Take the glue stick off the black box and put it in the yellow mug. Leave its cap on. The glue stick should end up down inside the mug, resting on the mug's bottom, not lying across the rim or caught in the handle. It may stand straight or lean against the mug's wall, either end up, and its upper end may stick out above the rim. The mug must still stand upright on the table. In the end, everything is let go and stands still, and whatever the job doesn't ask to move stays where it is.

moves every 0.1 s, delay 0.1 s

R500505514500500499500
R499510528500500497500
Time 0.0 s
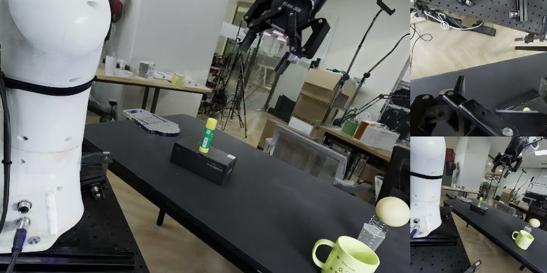C520 R521508381472596502434479572084e429426338

R499510530
R498513537500501497500
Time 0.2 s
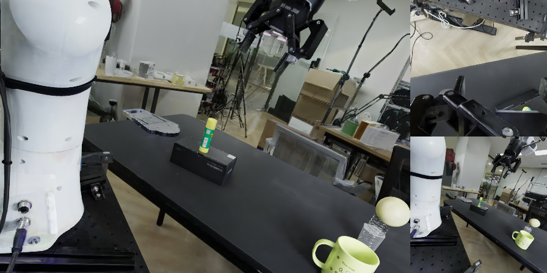C520 R521509385473596501433480571084e430426339

R499515541501501497500
R499517546501501496500
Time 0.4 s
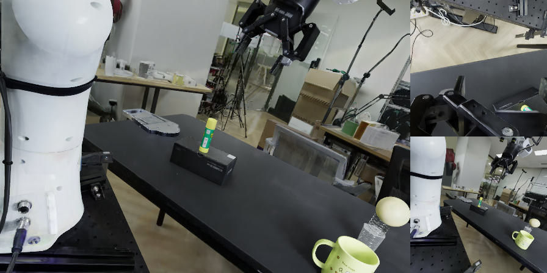C520 R521511390475597501432481571084e431425340

R499514536501502497500
R498514537500502497500
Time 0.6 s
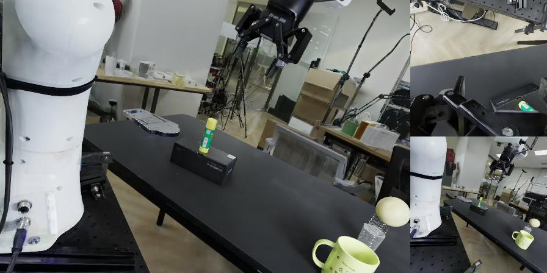C520 R521514397476597501431483571084e432425341

R499515539501502496500
R499517545501502496500
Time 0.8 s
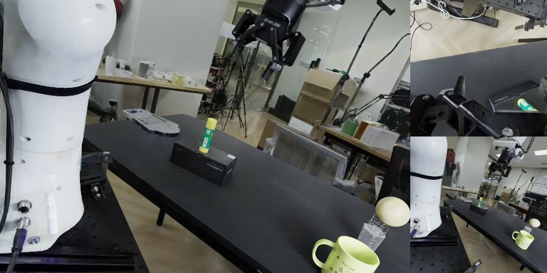C520 R521515401478598501431484571084e434425342

R498514535501502497500
R498515536501502497500
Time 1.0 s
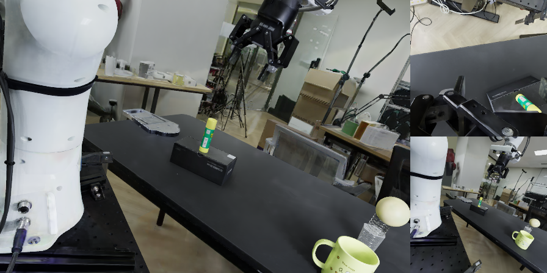C520 R521518408480598500431486571084e435424344

R499516538501502497500
R499519544501502496500
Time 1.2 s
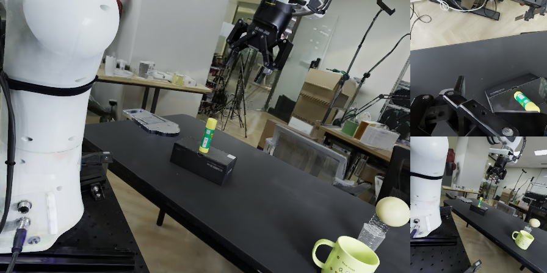C520 R521520412482598501431487571084e437424345

R499515535501502497500
R499516536501502497500
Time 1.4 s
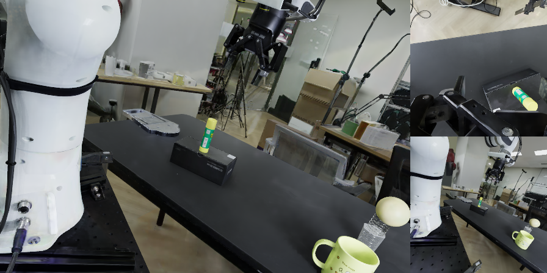C520 R520523418484599500430488571084e439424347

R500517538501502497500
R500519544501502496500
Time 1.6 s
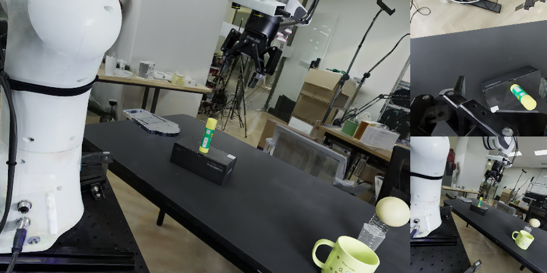C520 R520525422485599500430489571084e440423349

R499514536501501498500
R500516538501501498500
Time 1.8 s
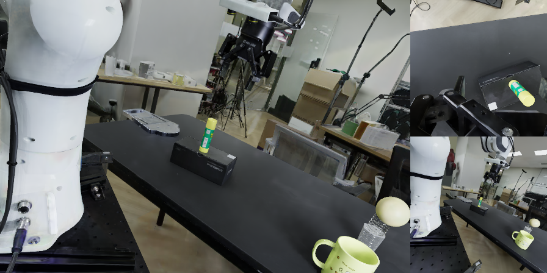C520 R520528428487599500429491570084e442423352

R502516540501502497500
R502519545501502496500
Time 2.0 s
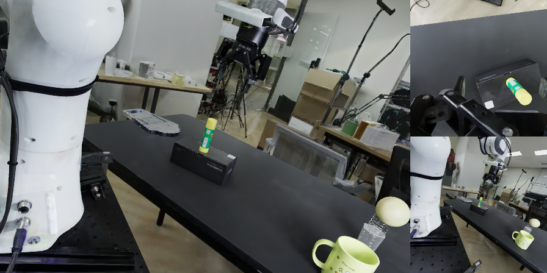C520 R520531432489599500429492570084e444423354

R502515537501502498500
R502517537501501497500
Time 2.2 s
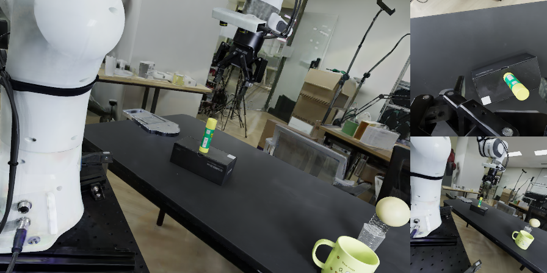C520 R519534438490600501429493570084e447423357

R504519538501501497500
R504522543500501496500
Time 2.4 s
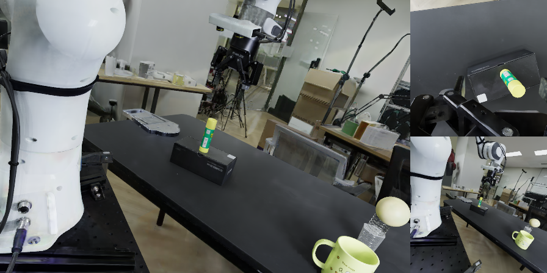C520 R519536442492600501429493570084e449424360

R503517534500501497500
R504520534499501496500
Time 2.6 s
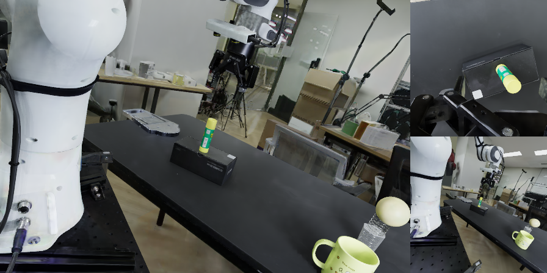C520 R518540448492600502429493570084e452424363

R506521532499501495500
R507521532499501495500
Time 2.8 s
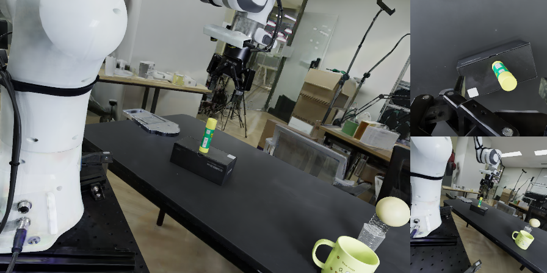C520 R518543452494600502429495570084e454425366

R506519530499501496500
R506514523499501497500
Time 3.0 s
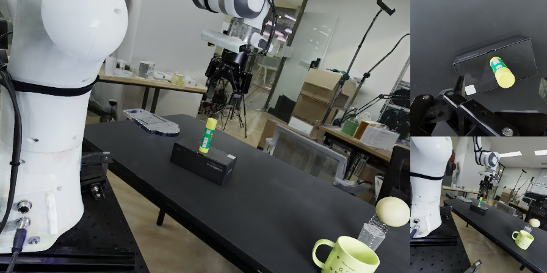C520 R518546456495600501429496570084e457426369

R506511520500501497500
R506509517500501496500
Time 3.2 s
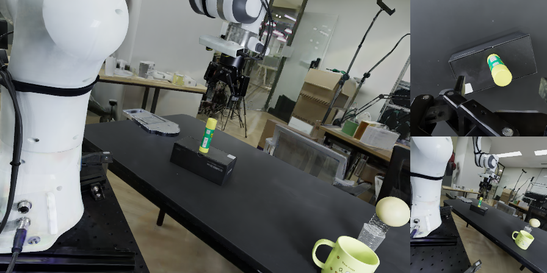C520 R518549458496600501429496571084e459427372

R506508515500500496500
R505507513500500497500
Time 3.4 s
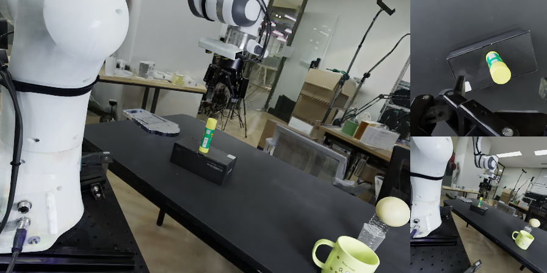C520 R519550460497600501429497571084e460427373

R504506513
R505506512
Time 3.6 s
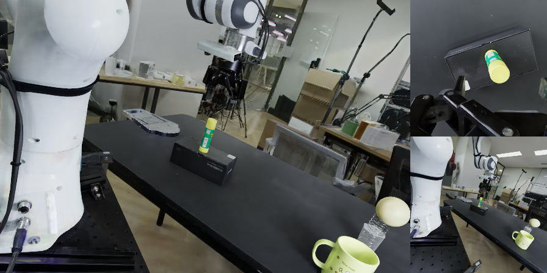C520 R518551461497600501429497570084e461428374

R505505512499501497500
R505505512499501497500
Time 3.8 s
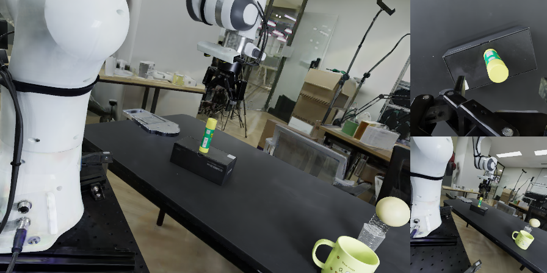C520 R519552462497600501429497570084e461428375

R504503510500501497500
R504501508
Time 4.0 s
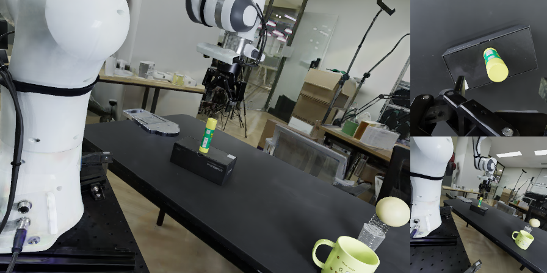C520 R519553463498600501429498570084e462429376

R504500506
R504498505
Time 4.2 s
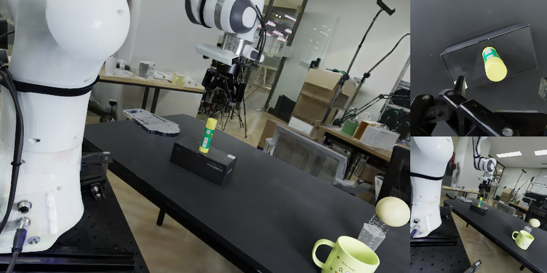C520 R519554463498600501429498571084e462429376

R504498504
R503499504
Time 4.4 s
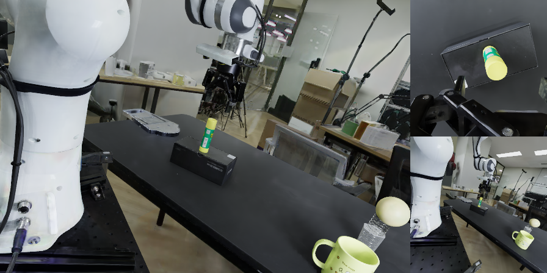C520 R519553464499600501429499571084e462429376

R502500503
R501500502
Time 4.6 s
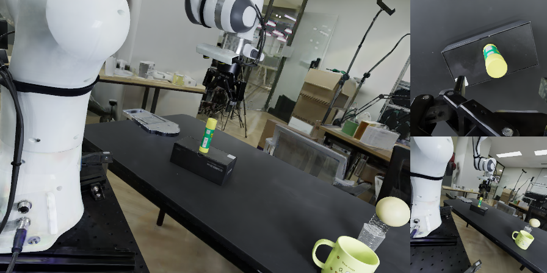C520 R519553464500600501429499571084e462429376

hold
hold
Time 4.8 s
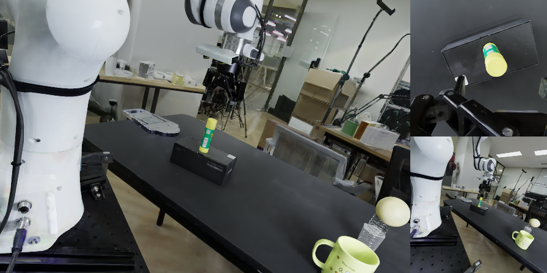C520 R520553464500600501430499571084e463429377

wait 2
R499508497
R498515496
R498524495
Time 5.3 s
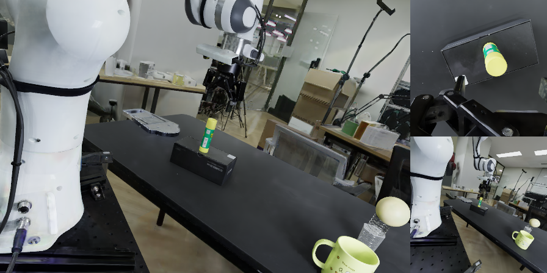C520 R520554465500600501430499571084e463429377

R497528495
R497528494
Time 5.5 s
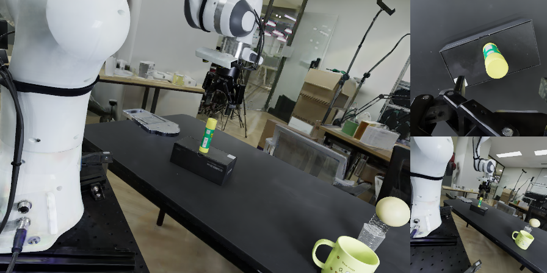C520 R520558465500600501429499571084e464430379

R498524495
R498515495
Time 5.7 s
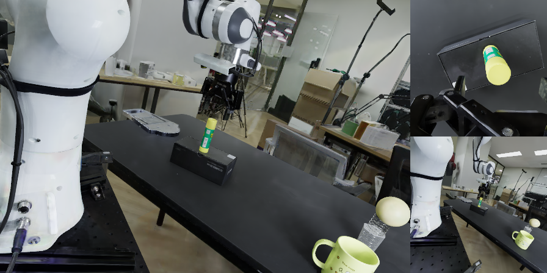C520 R519562465500600501429499571084e466431380

R498511495
R498509495
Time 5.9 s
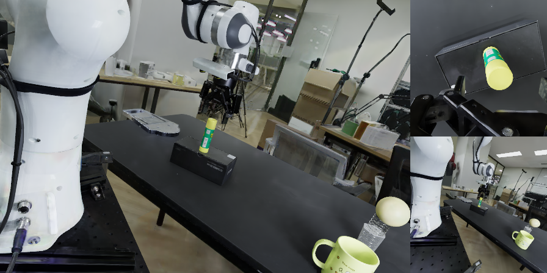C520 R519564465500600501429499571084e467432381

R498509494
R498510494
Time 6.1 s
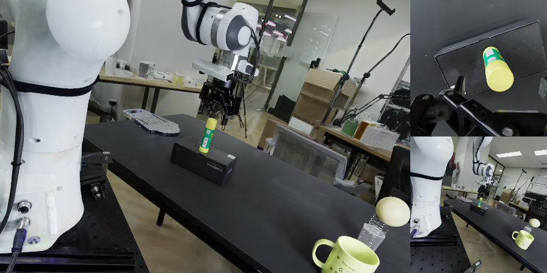C520 R519565465500600501429499571084e467432382

R498509494
R499509494
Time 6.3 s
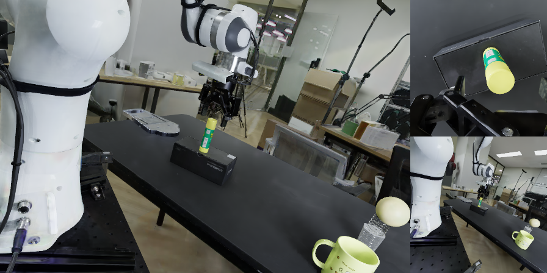C520 R519566465500600501429499571084e468432382

R499509494
R499506494
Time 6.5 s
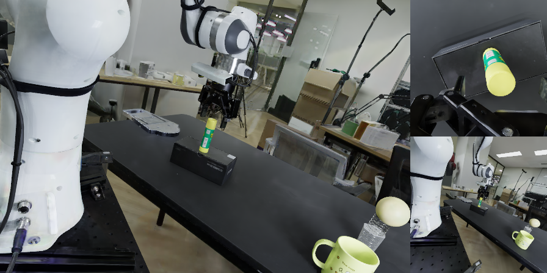C520 R519568465500600501429499571084e468433383

R499504493
R499502493
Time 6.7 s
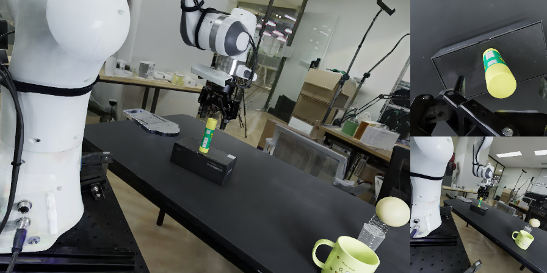C520 R519568465499600501429499571084e469433383

R499501493
R499501493
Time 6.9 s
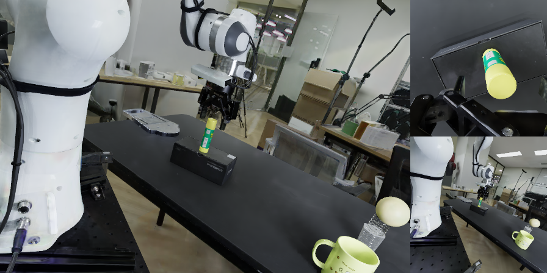C520 R519569465499600501429499571084e469433383

R499501493
R499500494
R499499495
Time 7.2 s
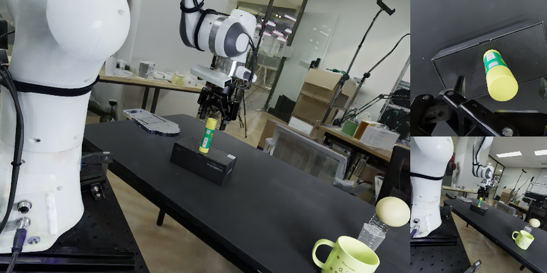C520 R519569464500600501430499571084e469433383

R499497497
R499496498
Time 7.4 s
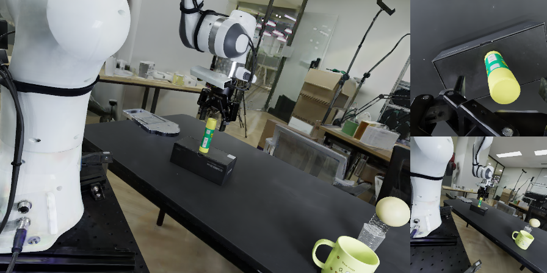C520 R519570464500600501430499571084e469433383

R499496498
R499497499
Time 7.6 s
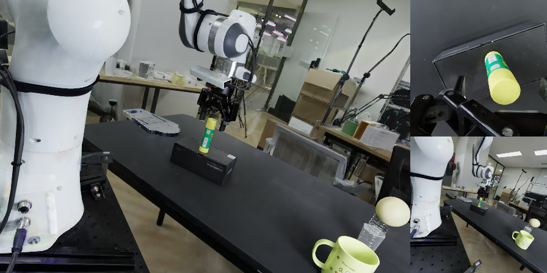C520 R519569464500600501429499571084e468433383

R500498499
hold
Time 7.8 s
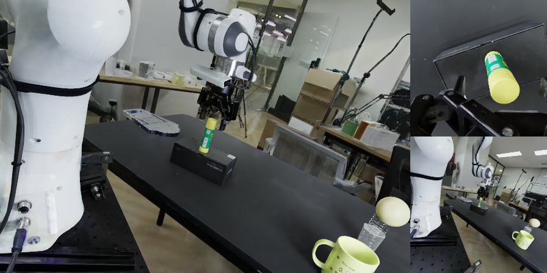C520 R519568463500600501429499571084e468433382

hold
hold
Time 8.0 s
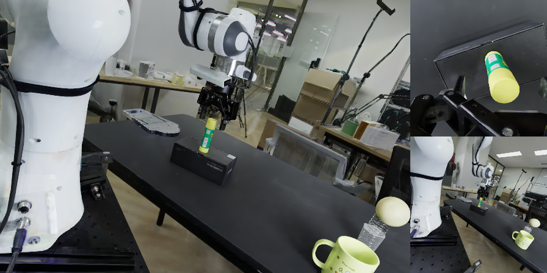C520 R519568463500600501430499571084e468432382

hold
R500501500499500500460
R500501500499500500460
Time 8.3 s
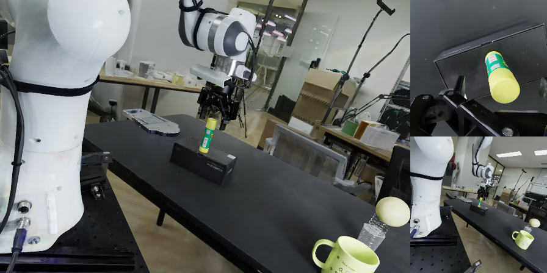C520 R519568463500600501430499571082e468432382

R500501500499500500460
R500501500499500500460
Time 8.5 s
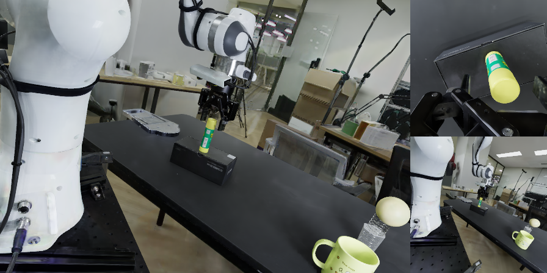C520 R519568463501600501430499571065e468432382

R500501500499500500460
R500501500499500501460
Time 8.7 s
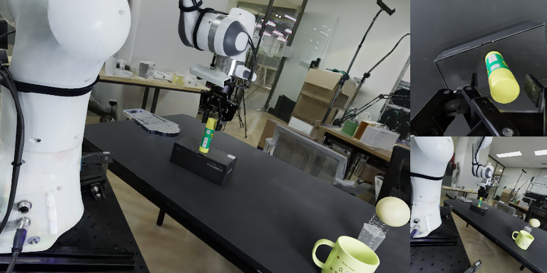C520 R519568463501600501430500571048e468432382

R500501500500500501460
R500501501500500501461
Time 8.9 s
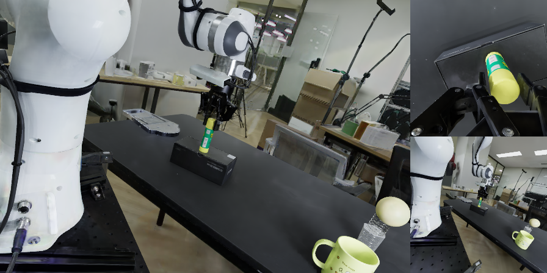C520 R519568463501600501430500571032e468432382

R500500501500500501469
R500500501500500501469
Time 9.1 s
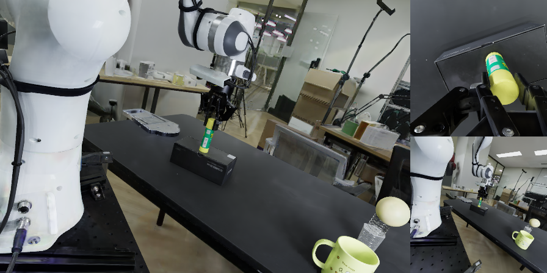C520 R519568463501600501430500571032e468432382

R500500501500500500469
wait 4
R500489501
R500478501
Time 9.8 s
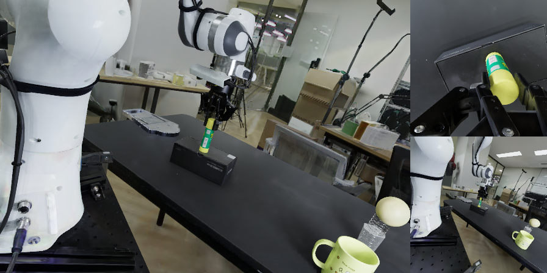C520 R519568463500600500430500571032e468432382

R511469491
R520462480
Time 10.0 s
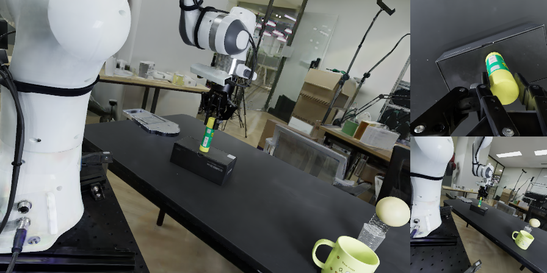C520 R520566463500600499430501571032e467432381

R528465470
R531471464
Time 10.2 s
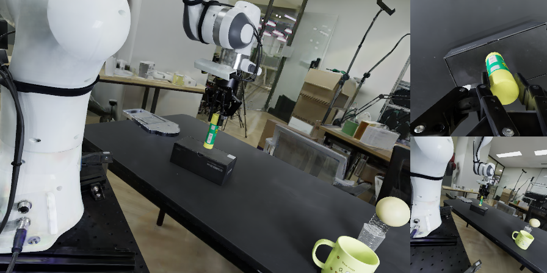C520 R524561460501600499430502572032e466431379

R530478462
R518487472
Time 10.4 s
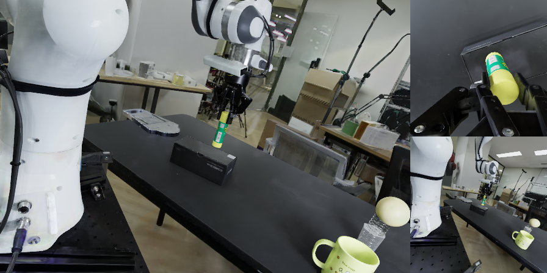C520 R530557454501600499430502572032e465429376

R516491472502498502490
R517492471502498501490
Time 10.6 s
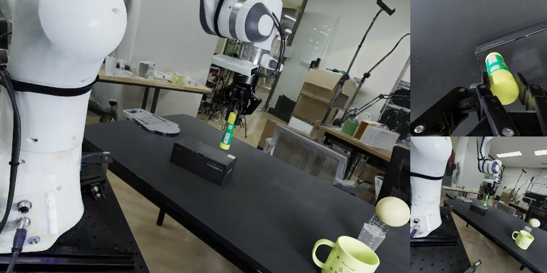C520 R534556450501600499430502572032e465429374

R522491466
R516492472
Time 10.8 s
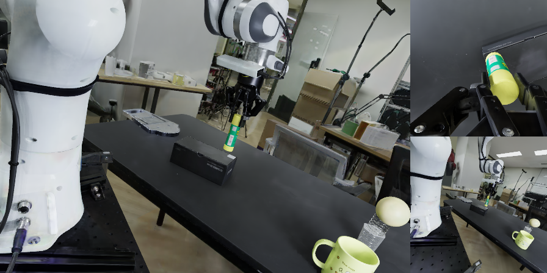C520 R538556446501600499430502571032e466429373

R517492471
R518492470
